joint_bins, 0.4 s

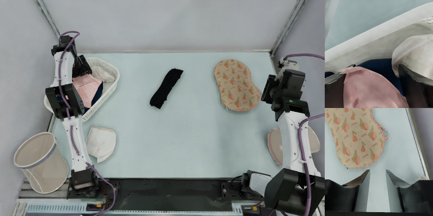R joints -15 67 59 -29 0 0, 332 -391 217, 78 -19 -60, -24 -97 0, 28. L joints 13 151 147 -67 -7 -17, 527 446 60, 29 19 -94, 54 -84 -1, 71. Camera -174 1 963, 51 3 -86, 2 -100 -2

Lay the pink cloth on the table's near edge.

128 128 128 128 128 128 81 128 128 127 128 128 128 189
